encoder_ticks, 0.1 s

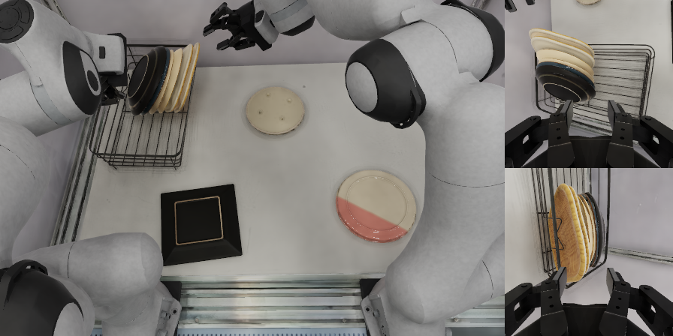R joints 21 32 4 -94 72 133 115, 644 128 250, 8 83 -55, 6 55 83, 48. L joints 12 -40 -8 -160 -18 145 63, 422 323 334, 44 -7 -89, -90 -1 -45, 42. Camera -154 5 973, 48 3 -87, -1 -100 -4
2288,2416,2098,979,2870,3560,3354,48,2179,1589,1962,227,1838,3695,2760,42

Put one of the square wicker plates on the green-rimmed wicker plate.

2288,2413,2098,975,2870,3560,3352,48,2179,1592,1962,233,1839,3692,2759,42
